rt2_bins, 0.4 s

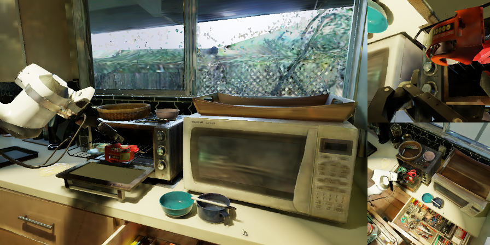R 602 -11 227, 65 -34 -68, 44 90 -3, 84. Camera 25 -605 436, 86 48 -19, 48 -88 -1

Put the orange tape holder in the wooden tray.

0 135 123 113 127 127 129 1
